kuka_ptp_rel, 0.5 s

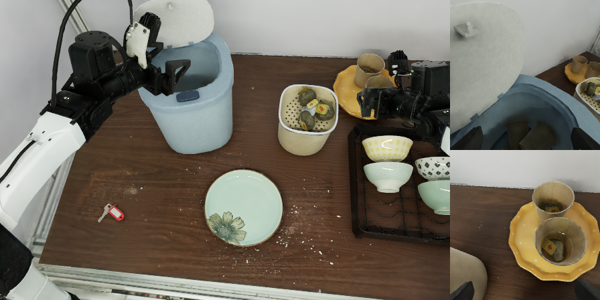R joints 9 108 79 -12 -5 7, 517 -296 150, 73 20 -65, 16 -98 -13, 92. L joints -18 102 91 -8 20 6, 504 178 312, 74 -59 -31, -62 -78 1, 80. Camera -2 7 862, 46 8 -89, 4 -100 -7

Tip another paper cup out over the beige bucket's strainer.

R: PTP_REL {A1 -1.27, A2 0.77, A3 -3.15, A4 2.58, A5 0.32, A6 -1.39}
R: GRIP(92.2)
L: PTP_REL {A1 0.02, A2 0.02, A3 0.06, A4 0.00, A5 0.00, A6 0.06}
L: GRIP(81.0)
